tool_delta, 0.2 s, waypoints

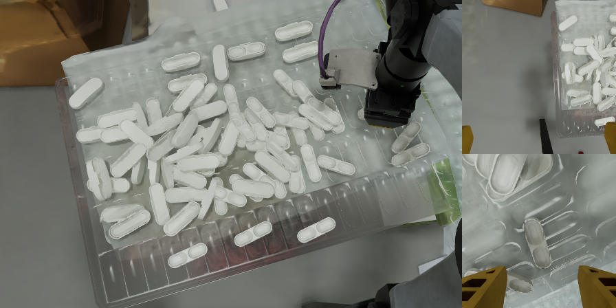R 230 631 286, 8 99 7, 19 -9 98, 50. L -294 398 90, -10 89 45, 97 -1 24, 93. Camera 783, 0 96 30, 100 0 0

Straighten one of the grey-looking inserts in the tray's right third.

R495500532507494478499
